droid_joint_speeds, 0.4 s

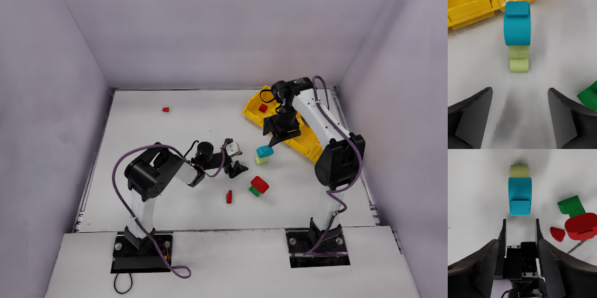R joints 17 113 110 -87 -1 91, 342 -155 167, 0 1 -100, -96 -28 0, 48. L joints -39 116 44 59 35 7, 309 -60 59, 27 -94 -19, -96 -27 -1, 70. Camera -159 38 931, 51 -2 -86, -2 -100 1

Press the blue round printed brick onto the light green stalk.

done
